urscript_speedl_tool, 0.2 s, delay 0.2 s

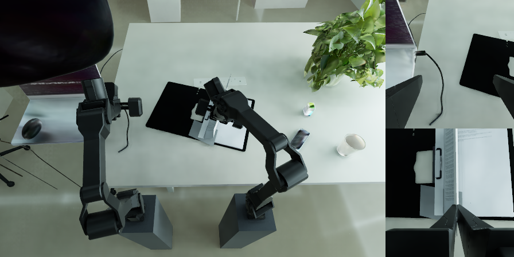R 95 707 524, -1 88 47, 94 16 -29, 0. L -273 599 506, -2 64 77, 100 1 2, 86. Camera 876, -1 83 55, 100 1 0

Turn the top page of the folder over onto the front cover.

speedl(in_tool([0.000, -0.060, -0.001, -0.05, 0.02, -0.06]), a=5) # right
rq_move(253) # right
speedl(in_tool([0.002, 0.004, -0.001, -0.01, 0.00, -0.03]), a=5) # left
rq_move(0) # left
